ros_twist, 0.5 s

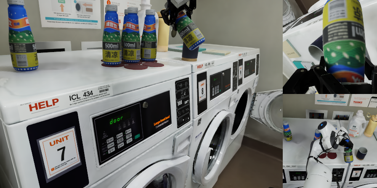R 616 -288 164, 10 -66 -75, 47 69 -55, 61. Camera 202 432 145, 61 -72 -33, -75 -66 5

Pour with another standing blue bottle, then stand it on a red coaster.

twist: {linear: {x: 0.044, y: 0.119, z: -0.003}, angular: {x: 0.08, y: -0.45, z: -0.11}}
gripper: {position: 0.021}
